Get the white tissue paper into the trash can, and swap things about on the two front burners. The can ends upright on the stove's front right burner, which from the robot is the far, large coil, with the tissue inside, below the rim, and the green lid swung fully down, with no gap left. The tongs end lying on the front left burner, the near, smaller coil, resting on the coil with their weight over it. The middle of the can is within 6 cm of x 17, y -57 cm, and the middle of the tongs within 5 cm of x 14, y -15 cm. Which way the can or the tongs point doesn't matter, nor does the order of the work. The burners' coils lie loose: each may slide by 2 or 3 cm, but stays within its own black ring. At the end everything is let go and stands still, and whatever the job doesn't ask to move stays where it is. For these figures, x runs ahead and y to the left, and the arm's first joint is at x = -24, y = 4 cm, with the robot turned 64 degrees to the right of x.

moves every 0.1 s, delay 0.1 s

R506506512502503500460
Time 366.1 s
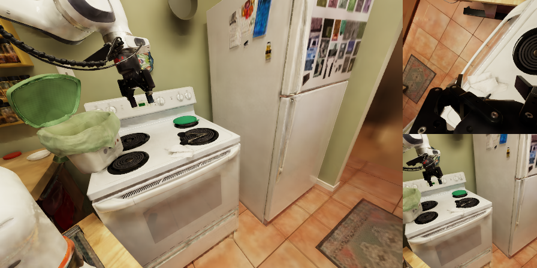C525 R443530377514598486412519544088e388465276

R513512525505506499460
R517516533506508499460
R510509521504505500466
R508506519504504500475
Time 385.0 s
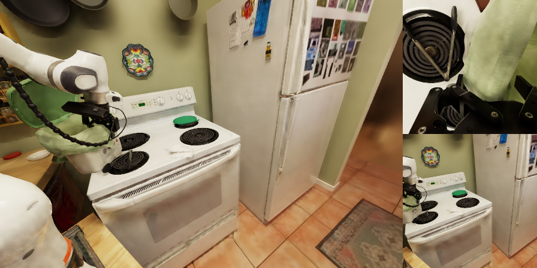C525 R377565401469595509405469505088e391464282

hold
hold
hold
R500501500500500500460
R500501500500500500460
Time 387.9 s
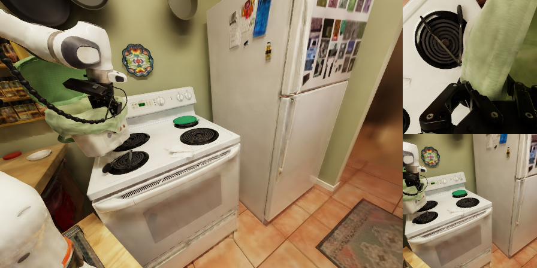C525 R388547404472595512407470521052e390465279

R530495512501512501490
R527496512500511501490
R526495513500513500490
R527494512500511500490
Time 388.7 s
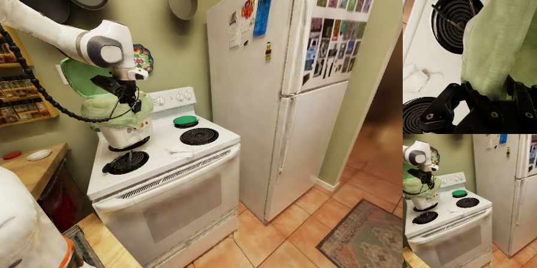C525 R411547412477595520420469552052e392464286

R528494513500513500490
R527494512500511500490
R528495513501511500490
R529495513501513500490
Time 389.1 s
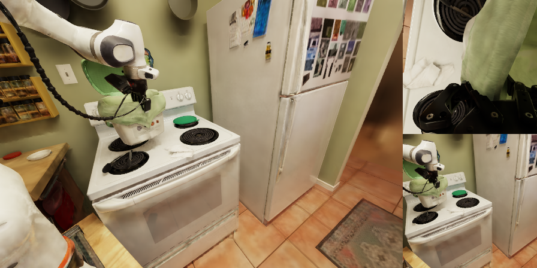C525 R423547417480595523430470565052e395463291

R527494512501512500490
R527494512500512501490
R529493513500513500490
R528494512500511500490
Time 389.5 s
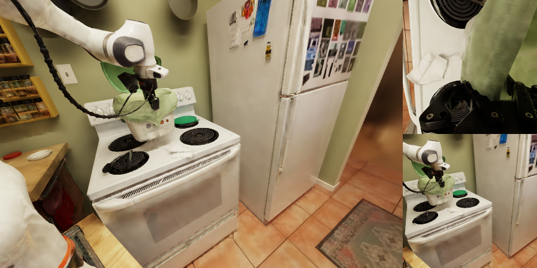C525 R435547421484595526444470577052e398463295

R528495512500511500490
R529494514500513500490
R528493512501512499490
R527494512500511500490
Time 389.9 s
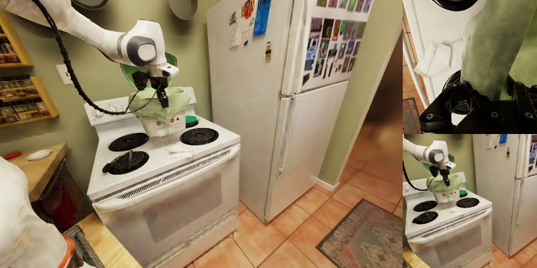C525 R449547426490596527461471588052e404464302

R529494513500513500490
R528493513500512500490
R529495512500512500490
R530493512501513500490
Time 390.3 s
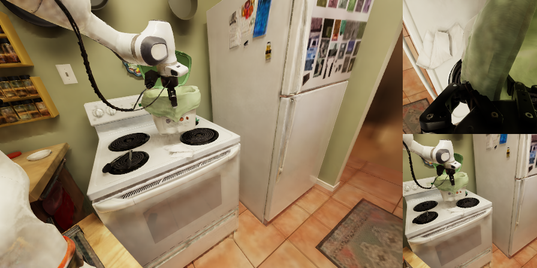C525 R461547430494596527478472593052e410465307

R528493512501511499490
R528496512500513499490
R529498513500516500490
R521496510500510499490
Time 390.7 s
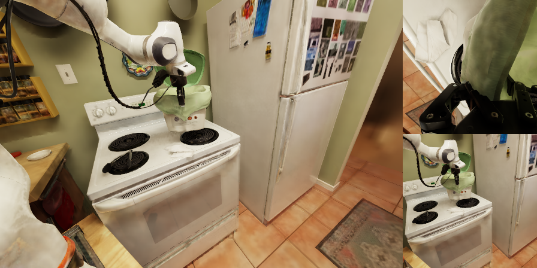C525 R473548434500596527497473596052e415467312

R521502510502505499490
R522506511504505500490
R523505511505504500490
R518510508505503500490
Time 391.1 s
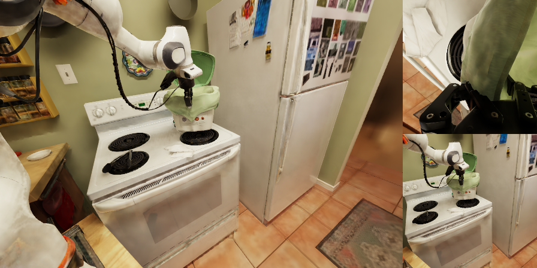C525 R482551437503596529507471595052e420469316

R509508507505502499490
R508510506505502499490
R509509505504502499490
R506501504
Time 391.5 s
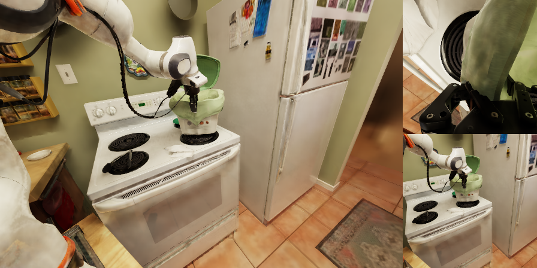C525 R487558440504594534510466594052e423471319

R502499502
R501500502
R501502502
R502502503
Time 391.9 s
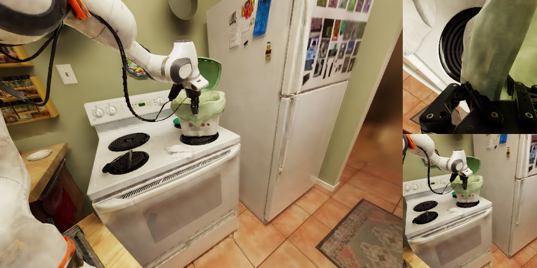C525 R488561440505594534510465593052e424472319

R502500502
R501500502
R501500502
hold
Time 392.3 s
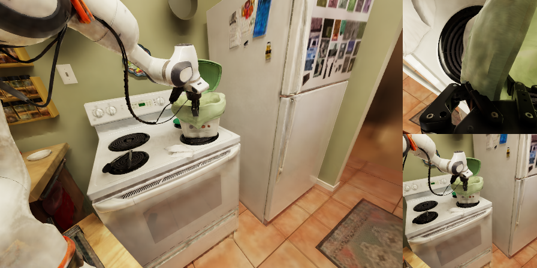C525 R488564440505594535510465593052e425472320

hold
hold
hold
hold
hold
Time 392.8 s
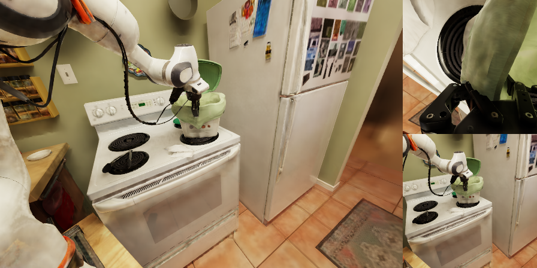C525 R488564441505593535510464593052e425472320

hold
hold
hold
hold
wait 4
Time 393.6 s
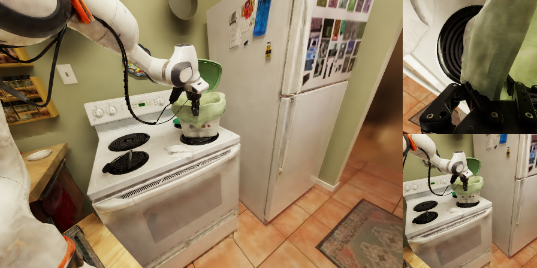C525 R488563441505593535510464593052e425472320

R500501500
R500503500
R500504500
R501505500
R501504500
R501504500
R500503500
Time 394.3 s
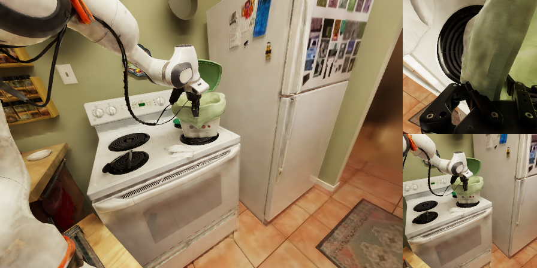C525 R488564441505593536510464593052e425472320

R500503500
R500503500
R500503500
R500503500
R500503500
R500500500
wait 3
R500500500500500500536
R500500500500500500536
R500500500500500500536
R500500500500500500529
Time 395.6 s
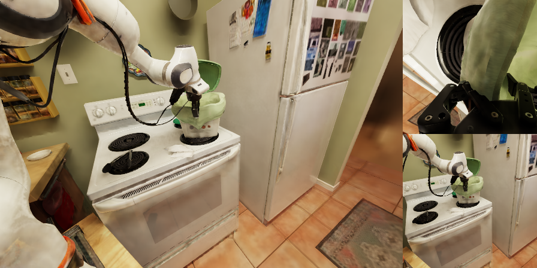C525 R488564441505593536510464593063e425472320

R500500500500500500521
R500500500500500500512
hold
hold
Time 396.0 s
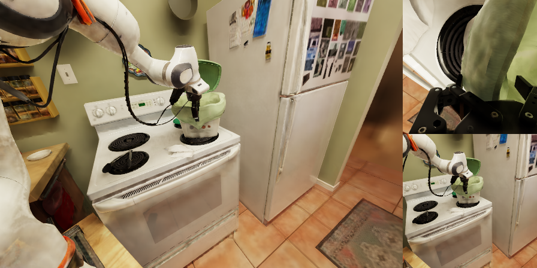C525 R488564441505593536510464593088e425472320

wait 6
R499479492
R498458483
R494445475
R491450475
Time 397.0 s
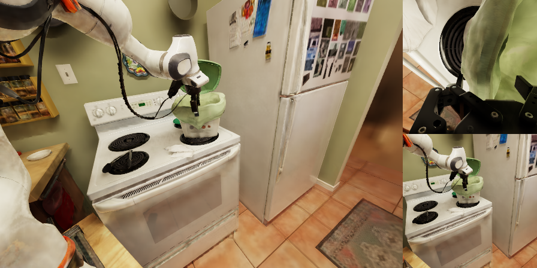C525 R488553437506593536510464593088e421470316

R483478478496500501500
R474497477491501502500
R473504480490502501500
R475505482491502501500
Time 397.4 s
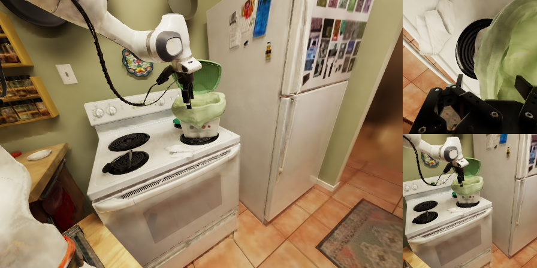C525 R481544428504595530511470595088e414466309

R474509479490502501500
R471513480490502501500
R475517482491502501500
R479522482492501501500
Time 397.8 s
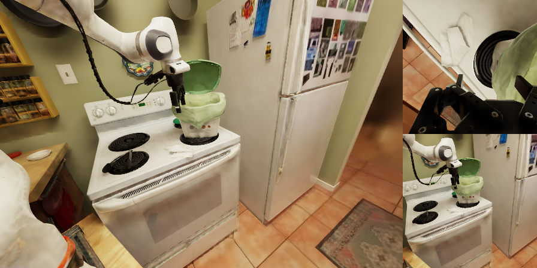C525 R469548420503599514515486598088e410465307

R482526484493501501500
R486529489495501501500
R491531492497501500500
R496532494498500500500
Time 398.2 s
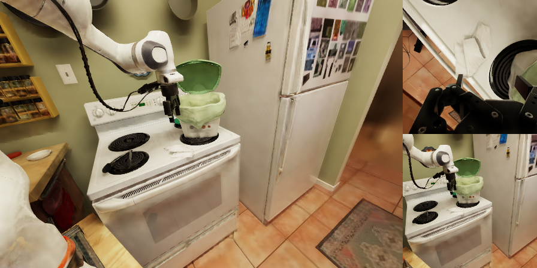C525 R462559414501600504517496599088e409465307

R496521497
R498514498
R498514497499501500500
R498518497
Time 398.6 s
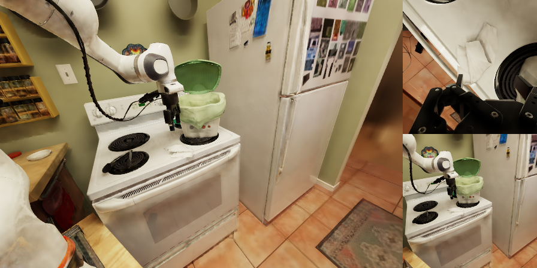C525 R461568412501600502517498599088e410465308

R499515500
R499510499499500500500
R499508498
R499507499
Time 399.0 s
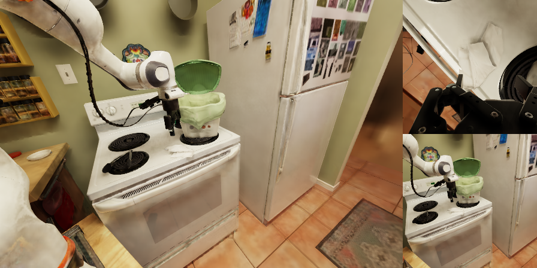C525 R460574411501600500517499598088e411466310

R499507500
R499508499
R499508499
R499505500
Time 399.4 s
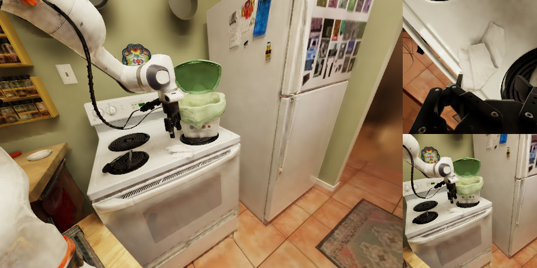C525 R460577411501600500517500598088e412466311

hold
hold
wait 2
R499515501499500495500
R498529502498500490500
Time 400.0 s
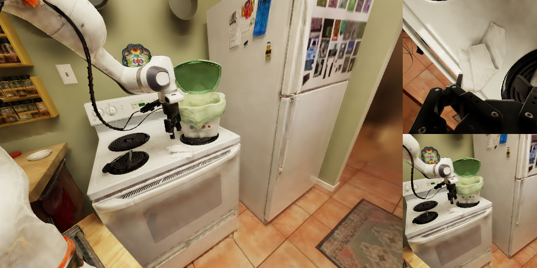C525 R460578411502600500517500598088e412466311

R497525502499500493500
R501519501500501496500
R506515499499501496500
R501523500499500496500
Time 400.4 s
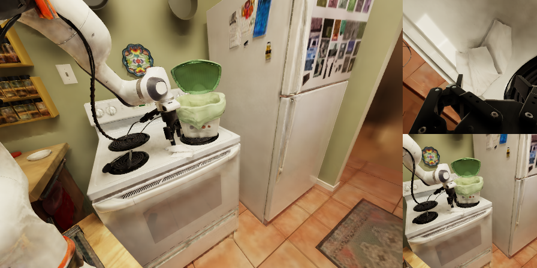C525 R460587411511599498518500598088e414468314

R499515502
R503507500
R502507499
R502511499
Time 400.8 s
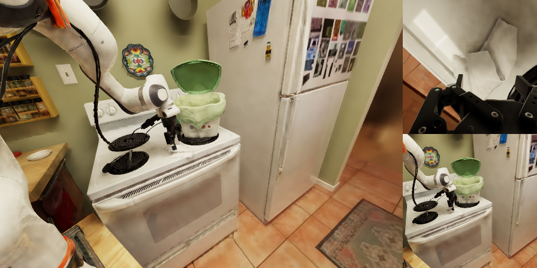C525 R460593412513599497518500598088e416469317

R502510500
R502507499
R501507499
R502508500
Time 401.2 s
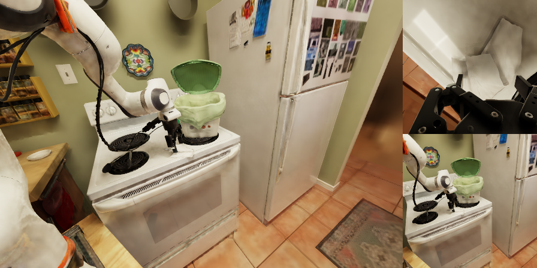C525 R460597412513599497518500598088e418470319

R502508500
R501504500
hold
hold
